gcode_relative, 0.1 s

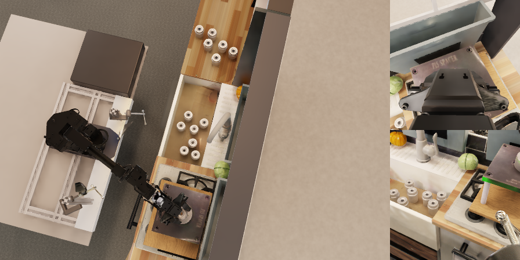R 365 -152 194, 57 -23 -79, -40 -92 -1, 34. Camera 399 -114 1241, -5 20 -98, 97 24 0

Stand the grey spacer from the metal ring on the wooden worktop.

G91 G1 X-4.5 Y11.7 Z4.1 A-0.3 B0.0 C0.9 S0.0
